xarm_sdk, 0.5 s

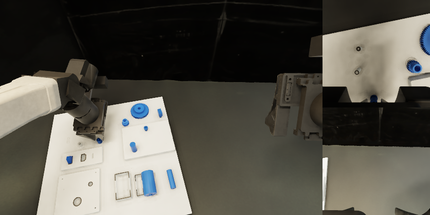R 336 -250 217, 73 -1 -68, -1 -100 0, 73. L 391 199 32, 26 1 -97, 2 -100 0, 24. Camera 131 -18 539, 59 5 -80, 3 -100 -3
right.set_servo_cartesian([335.6, -249.5, 217.5, 179.9, -47.1, -0.5])
right.set_gripper_position(840)
left.set_servo_cartesian([391.4, 199.1, 32.1, -179.9, -14.9, 1.0])
left.set_gripper_position(271)

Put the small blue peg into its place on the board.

right.set_servo_cartesian([335.6, -249.5, 217.4, 179.9, -47.0, -0.5])
left.set_servo_cartesian([389.3, 200.1, 27.7, -180.1, -14.7, 1.3])
left.set_gripper_position(272)
